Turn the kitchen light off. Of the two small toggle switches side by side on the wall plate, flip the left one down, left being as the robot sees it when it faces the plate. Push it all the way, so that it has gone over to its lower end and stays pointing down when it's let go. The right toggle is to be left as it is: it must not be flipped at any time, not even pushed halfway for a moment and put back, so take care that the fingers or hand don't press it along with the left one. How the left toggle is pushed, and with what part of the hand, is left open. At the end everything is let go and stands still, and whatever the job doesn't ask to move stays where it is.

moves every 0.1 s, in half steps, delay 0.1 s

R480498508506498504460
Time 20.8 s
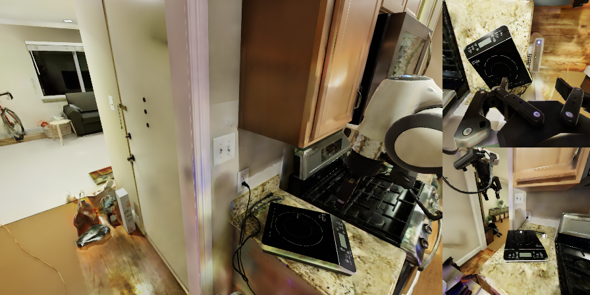C524 R589596374497598519428511431084e655541259

R458494519510498509460
R428494529515496516460
R414494537518496519460
R400494545520496522460
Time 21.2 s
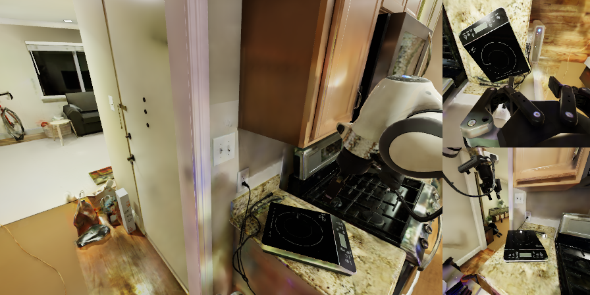C524 R579594378488595528429511431059e654540261

R397492548520496522460
R395488555521496524460
R396488557519496527464
R399486560518498527473
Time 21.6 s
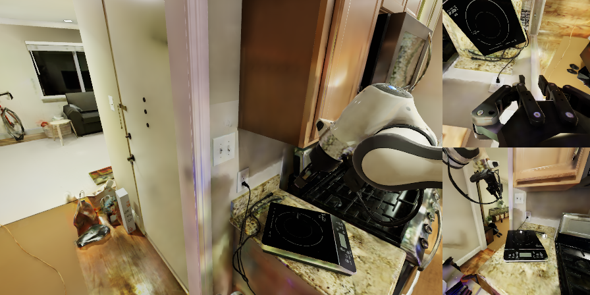C524 R557591389471586541429510430023e649536269

R403486565518500527482
R406484572519500527490
R410482575519502527500
R414480582519504527500
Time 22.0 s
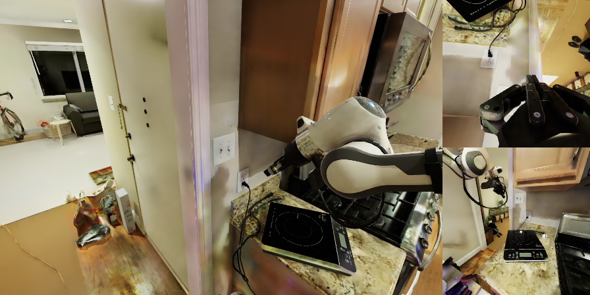C524 R537588403455572553428506431000e640532281

R417478583522504528500
R424480589524506527500
R430480593526508526500
R439478589525510524500
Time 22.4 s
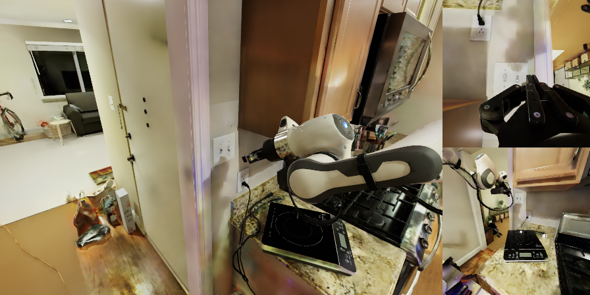C524 R520583421445552566424502435000e624531296

R447478582524512523500
R461484563520510518500
R464486549516508513500
R482490535512504508500
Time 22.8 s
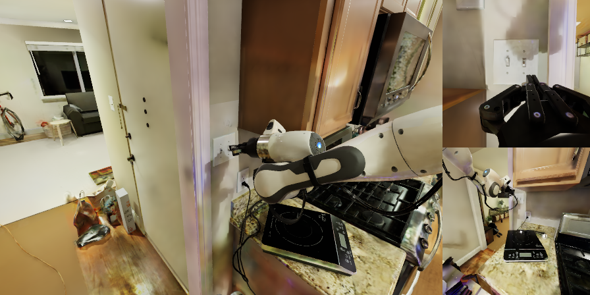C524 R510580436444532576420500440000e609534309

R493494526507504506500
R494496507
R496498501
hold
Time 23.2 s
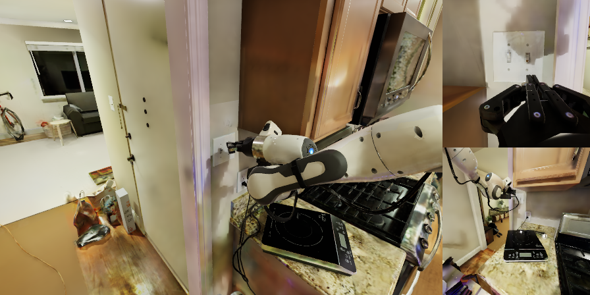C524 R508579440444526579418500442000e605537313

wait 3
R489502515
R480506532
R474512543
R477514539
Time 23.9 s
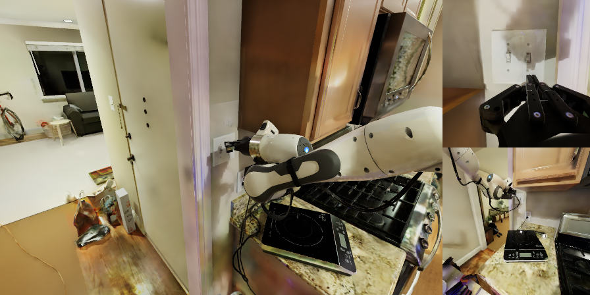C524 R506580444444526579418500442000e602538315

R483508522
R488510513
R491516510
R496514510
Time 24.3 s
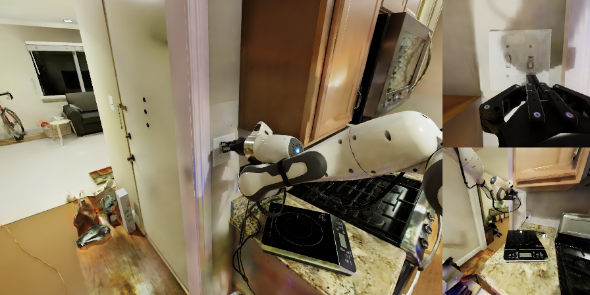C524 R502582449444527579418500442000e599541320

R498510505
R500510500
R500514500
R501516502
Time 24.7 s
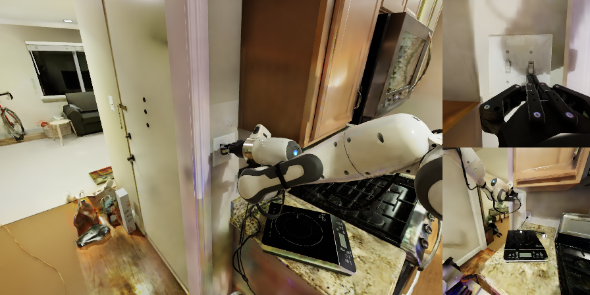C524 R502585450444526579418500442000e598542321

R501518502
R500524500
R498520501
R500504500
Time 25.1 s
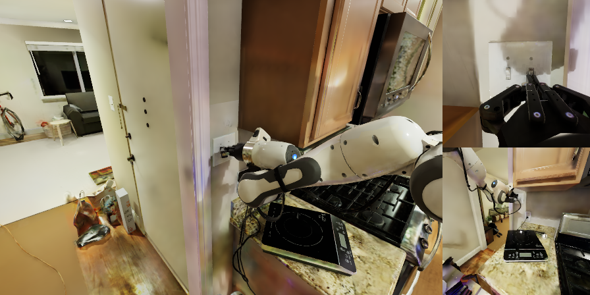C524 R502588450444526579418500442000e597543322

hold
hold
hold
hold
hold
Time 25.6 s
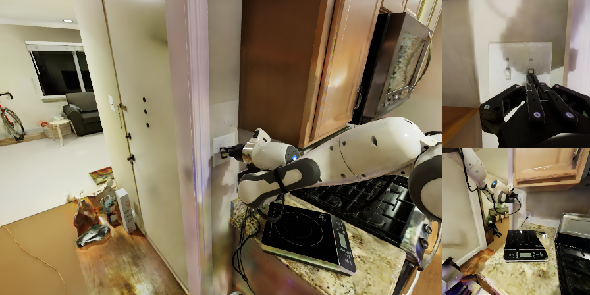C524 R502588450444526579418500442000e597543323

hold
R509498490500500500540
R518494480500500500540
R533488463500500500540
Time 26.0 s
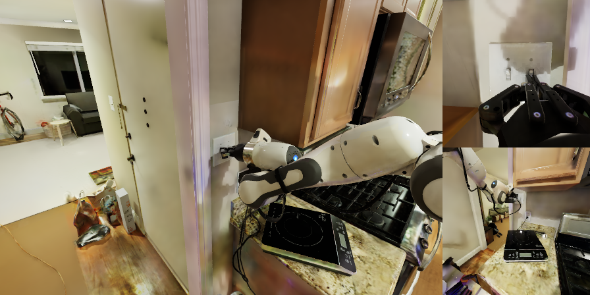C524 R503588449444526579418500442007e598542322

R537486457500500500540
R530490466500500500540
R521488477502500499540
R517486482502500499540
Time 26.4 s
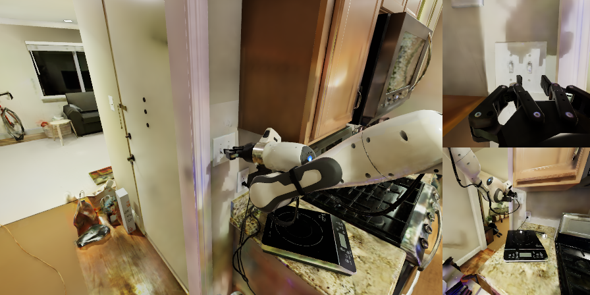C524 R509585442444526579418500442041e604538315

R518486480500500500539
R515490483500500500530
R511494489500500500522
R511488489500500500513
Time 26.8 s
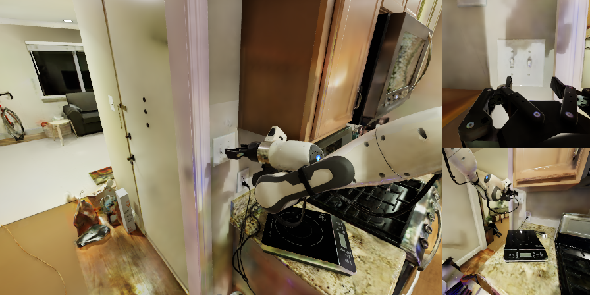C524 R512582438444526579419500442074e607535312

R514478486500500500505
R511484489
R503498497
R499504503
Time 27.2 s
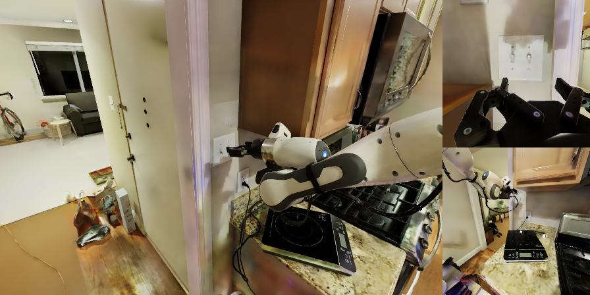C524 R514579436444526578419500442083e610534309

hold
hold
hold
hold
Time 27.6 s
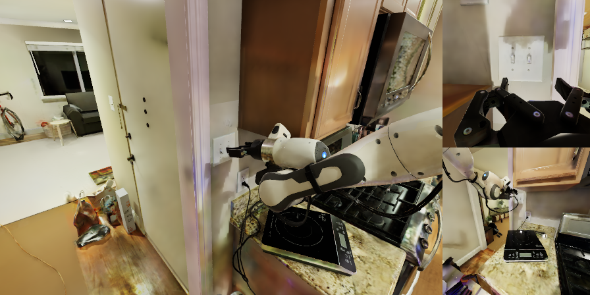C524 R514579436444526579419500442083e610534309

hold
hold
hold
hold
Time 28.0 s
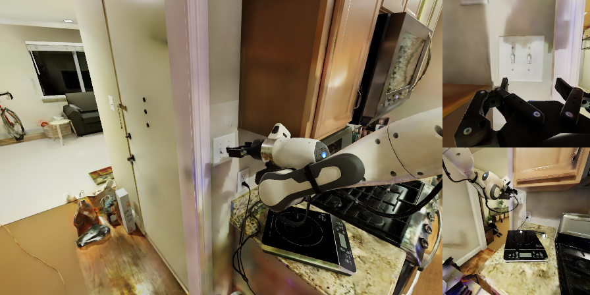C524 R514579436444526579419500442083e610534309

hold
hold
hold
hold
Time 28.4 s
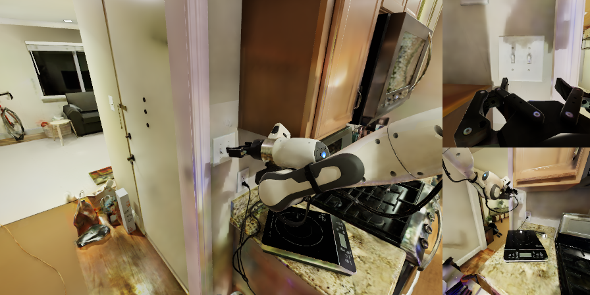C524 R514579436444526579419500442083e610534309

hold
hold
hold
hold
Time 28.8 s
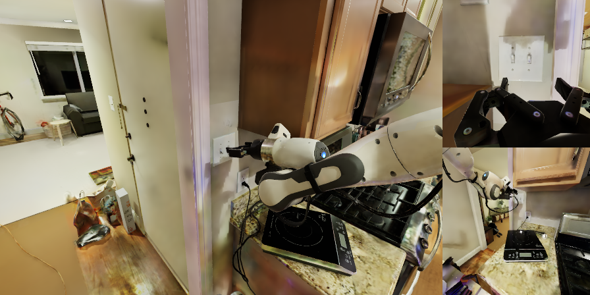C524 R514579436444526579419500442083e610534309

done
